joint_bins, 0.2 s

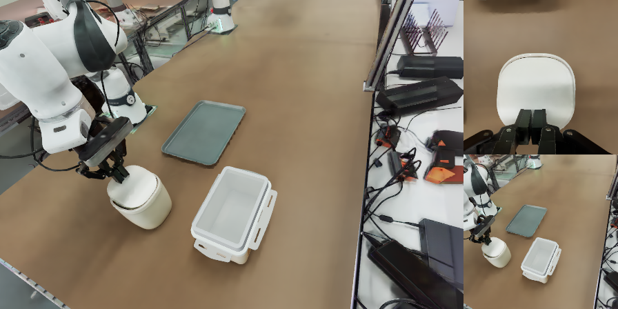R joints -30 0 -13 -128 0 128 -42, 381 -361 190, 0 1 -100, -1 -100 -1, 0. Camera 843 -535 645, -34 56 -76, 91 41 -11

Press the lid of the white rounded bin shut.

127 128 127 124 128 133 127 1
